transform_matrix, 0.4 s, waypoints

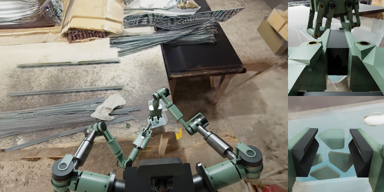R 500 -54 17, -1 -1 -100, 9 -100 1, 34. L 415 -3 79, 85 -51 -12, -52 -86 1, 0. Camera -117 48 1321, 55 -1 -84, -6 -100 -2
right matrix: 0.996 0.092 -0.010 0.500 0.092 -0.996 -0.012 -0.054 -0.011 0.011 -1.000 0.017; gripper: 0.034
left matrix: 0.109 -0.515 0.850 0.415 -0.058 -0.857 -0.512 -0.003 0.992 0.006 -0.123 0.079; gripper: 0.000

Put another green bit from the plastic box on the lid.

right matrix: 0.995 0.095 -0.007 0.501 0.095 -0.995 -0.012 -0.053 -0.008 0.011 -1.000 0.019; gripper: 0.021
left matrix: 0.121 -0.517 0.847 0.414 -0.071 -0.856 -0.512 -0.003 0.990 0.002 -0.140 0.077
